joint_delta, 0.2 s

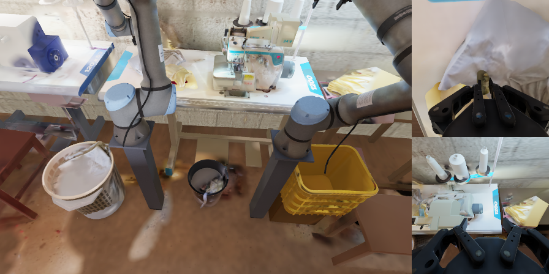R joints -72 -54 -111 -78 82 15, 371 -412 1192, 48 0 -88, 0 -100 -1, 88. L joints -74 -108 -118 -44 90 -72, 522 364 789, 0 0 -100, 100 -4 0, 20. Camera -619 -2 1512, 65 3 -76, 7 -100 3

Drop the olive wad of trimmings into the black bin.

L500516507477500500480
